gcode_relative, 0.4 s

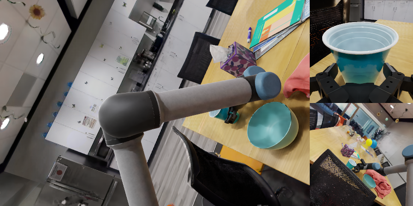R 643 66 49, 8 92 -37, 100 -9 0, 85. Camera 74 -546 568, 57 79 -21, 23 -40 -89

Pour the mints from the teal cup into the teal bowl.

G91 G1 X0.0 Y2.4 Z-1.2
